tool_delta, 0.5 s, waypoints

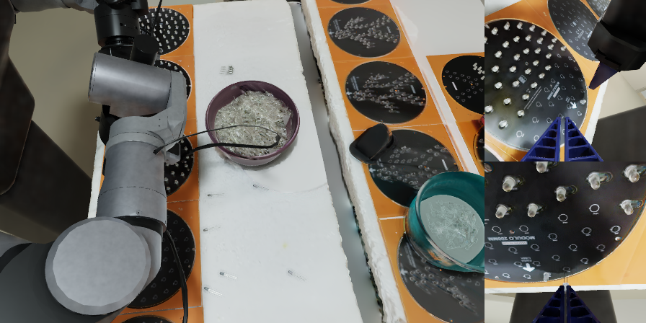R -263 613 282, -37 93 -3, 7 0 -100, 4. L -240 583 398, 15 44 -89, -64 -64 -43, 6. Camera 643, 0 89 45, 100 0 0

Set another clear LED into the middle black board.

R504500510500500500496 L500500500500500500499
